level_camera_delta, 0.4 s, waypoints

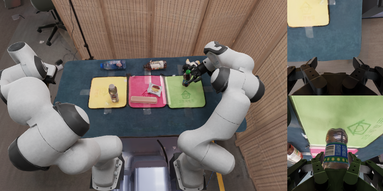R 325 1057 762, -71 67 -19, 22 -4 -97, 57. L -523 849 532, -1 100 -1, -2 -1 -100, 85. Camera 1161, 0 86 50, 100 0 0

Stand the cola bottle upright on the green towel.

R496509516503500508461 L500500500
